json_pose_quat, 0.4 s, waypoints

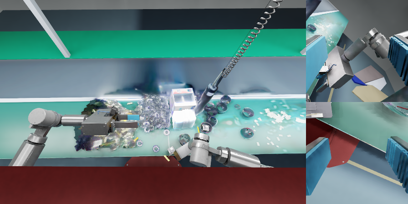R 179 -171 67, -1 0 -100, 48 -88 0, 55. L 245 68 366, 0 -100 0, -71 0 70, 58. Base. Head 0 60. Camera 59 1 834, 50 0 -87, 0 -100 0
{"right": {"position": [0.179, -0.171, 0.067], "rotation": [0.001, 0.968, 0.250, -0.003], "gripper": 0.055}, "left": {"position": [0.245, 0.068, 0.366], "rotation": [0.653, 0.652, -0.273, 0.273], "gripper": 0.058}, "base": [0.000, 0.000, 0.000], "head": [0.000, 1.050]}

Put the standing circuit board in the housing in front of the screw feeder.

{"right": {"gripper": 0.056}, "base": [0.005, 0.019, 0.000], "head": [0.000, 1.048]}
